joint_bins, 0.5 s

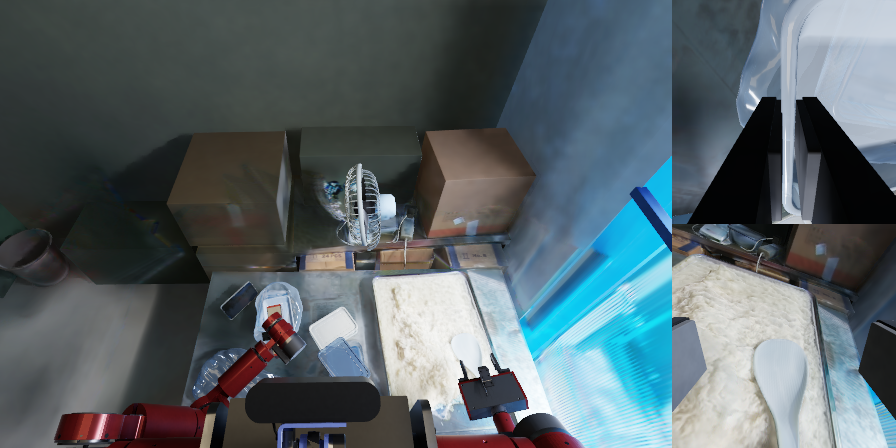R joints 51 -92 78 116 -51 -15 -153, 283 -436 217, 92 -1 -39, 12 -95 30, 78. L joints -99 -117 136 -77 24 96 -148, 422 159 88, 24 5 -97, 95 20 25, 6. Camera -58 -27 1274, 63 0 -77, -1 -100 0

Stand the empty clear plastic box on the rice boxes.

128 128 128 128 128 128 128 254 98 109 120 158 120 132 124 5
